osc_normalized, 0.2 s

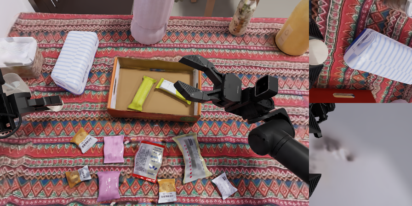R 508 -69 299, 19 91 37, 98 -21 1, 70. L 499 317 114, 44 -32 -84, 13 -90 41, 42. Camera 151 5 877, 42 -1 -91, 0 -100 1

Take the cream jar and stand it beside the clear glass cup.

[0.000, 0.000, 0.000, 0.000, 0.000, 0.000, -0.31, 0.027, 0.141, -0.097, 0.217, -0.002, 0.029, 1.00]
